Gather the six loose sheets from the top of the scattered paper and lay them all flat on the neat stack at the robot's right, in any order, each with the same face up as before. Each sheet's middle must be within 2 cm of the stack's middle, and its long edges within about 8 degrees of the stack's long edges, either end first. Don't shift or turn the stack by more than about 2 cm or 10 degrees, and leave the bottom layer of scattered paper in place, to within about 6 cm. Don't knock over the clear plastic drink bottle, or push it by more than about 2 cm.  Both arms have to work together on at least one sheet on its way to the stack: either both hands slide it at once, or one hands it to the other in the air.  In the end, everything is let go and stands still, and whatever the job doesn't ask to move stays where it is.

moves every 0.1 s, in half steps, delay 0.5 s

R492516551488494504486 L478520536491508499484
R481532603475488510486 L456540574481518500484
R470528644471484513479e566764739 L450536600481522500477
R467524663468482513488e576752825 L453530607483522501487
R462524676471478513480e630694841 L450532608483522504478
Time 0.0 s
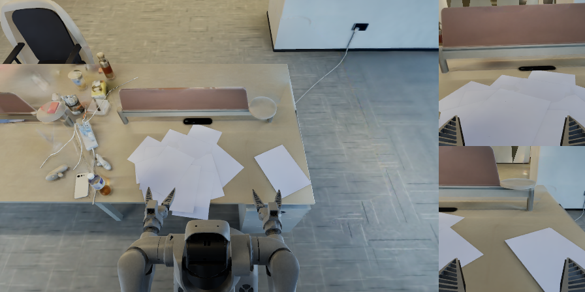C558 R562799373502537593600499498119e538749215 L429797375501536593600503498119e425746215

R471508638476484509488e659616782 L469514570491514504487
R479508640474482500494e688550778 L464516569491514504493
R460518640469480497488e674504770 L458534580483520504486
R447530653465478495488e645478783 L437540598481522507486
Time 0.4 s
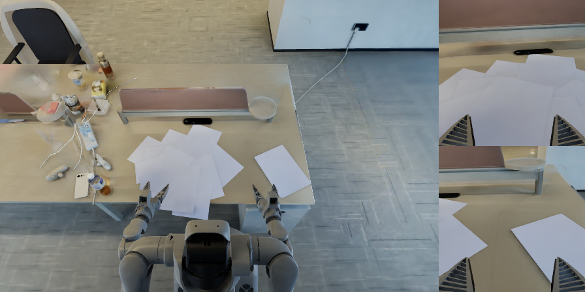C558 R559807385495550587600504503094e545771232 L421806387511548587599501486090e415764229

R422530649468478492483e592468769 L440536601481522507478
R413526641472482488490e543460743 L437536602480522509487
R403514612486488484487e495466676 L433530604482522510477
R399496579501496487494 L428526606484520511486
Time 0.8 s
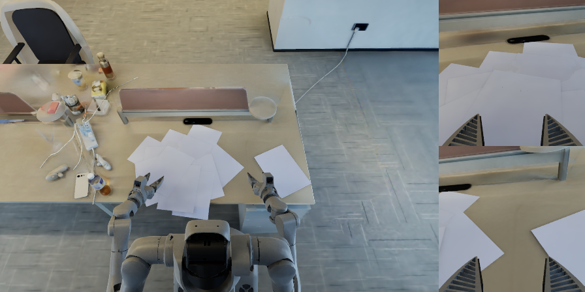C558 R551812404484559579599514510074e561791269 L414813402521557579597500474068e397773254

R378502542504496490491 L444502571492510509493
R369506529504496493494e417502538 L463476541503502507500
R365506525504496493490e386502524 L493486512
R366508523504498493494
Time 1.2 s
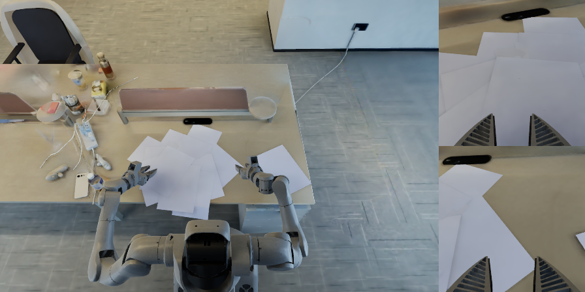C558 R529822427477574563597512521049e570789306 L403826421532571563590497457034e378763284

R351512513501494494491
R356512517503494495494
R417502517
R470494510
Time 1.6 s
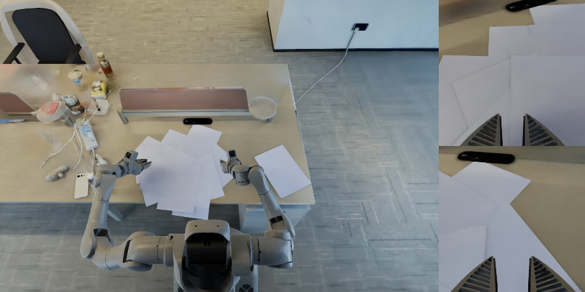C558 R508824432480574564597505524038e559788317 L397826430532574559588500452025e374755298

R499494506
R498496503
R501498503
hold
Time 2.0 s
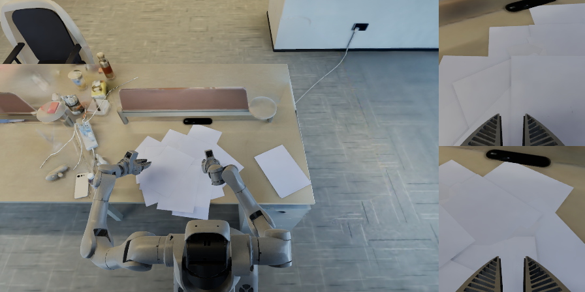C558 R483828434482574564596500527027e540787320 L397826430532574559588500452025e373755298

hold
hold
hold
L512524519
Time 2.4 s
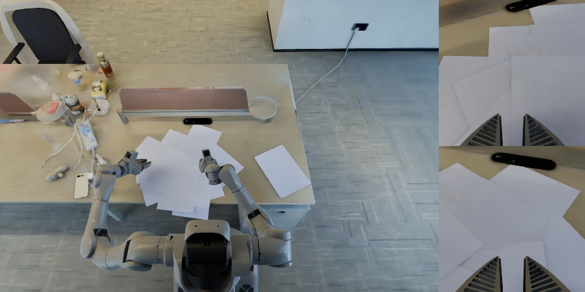C558 R480827435481574565596500527027e539786321 L397826430532574559588500452025e374755299

L523550538
L522550540
L517538534
L509532520
L504526509
L500514504
L502506501
L502500501500500500474
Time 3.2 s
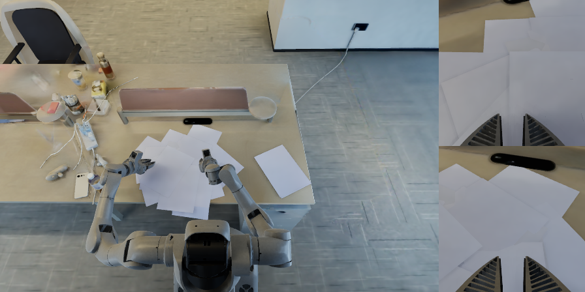C558 R481827435482574565596500527027e539786321 L400835435532575558588500452025e376758304

L502500501500500500474
L500500500500500500491
L500500500500500500493
L500484500500500500493
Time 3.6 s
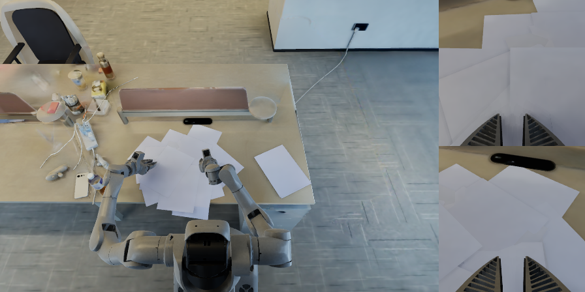C558 R481827435482574565596500527027e539786321 L401840437532574559588500452025e378760306

L500470500500500500493
L500474500
L500490500
hold
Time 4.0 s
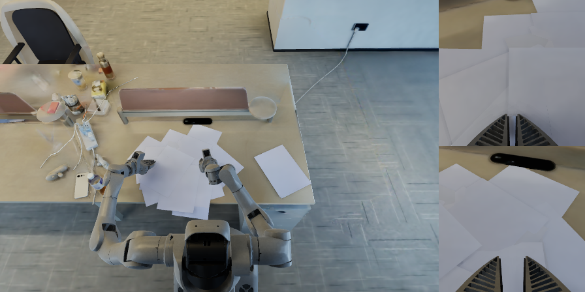C558 R481827435482574565596500527027e539786321 L401840437532574559588500452008e378760306

hold
hold
hold
hold
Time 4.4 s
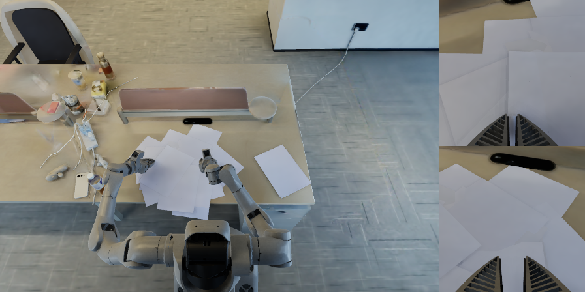C558 R481827435482574565596500527027e539786321 L401836437532574559588500452008e377759305

hold
L520498494500482500493
L543500487500466500493
L575510474498460496493
L581512472499460494493
L581506475500458496493
L580504477499456497493
L584502479500456496493
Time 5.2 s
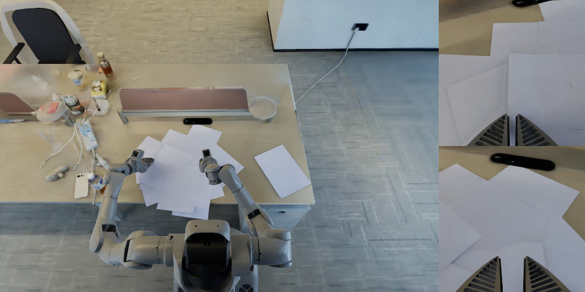C558 R481827435482574565596500527027e539786321 L401835438526574562592502460008e380763304

L573500477498452499493
L583500472498446499493e644560502
L593498468499442497493e682558502
L577494477500458496493e644540500
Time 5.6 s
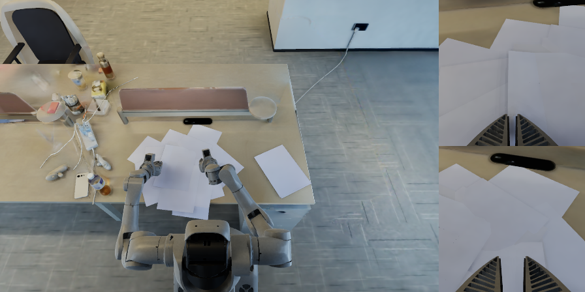C558 R481827435482574565596500527027e539786321 L416836433506574567600500491008e398782300

L558494486500480493493e578518499
L518498497500494496493
L503498502
hold
